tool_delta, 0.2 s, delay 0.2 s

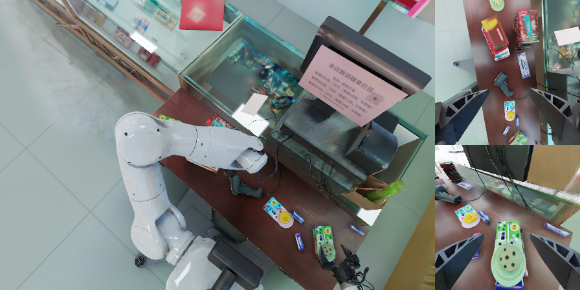R 493 1172 -100, -4 62 78, 100 2 3, 89. L 89 974 225, 0 99 11, 72 -7 69, 88. Camera 1276, 0 95 30, 100 0 0

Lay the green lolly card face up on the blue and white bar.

R525502452497501500501 L500500500500500500501
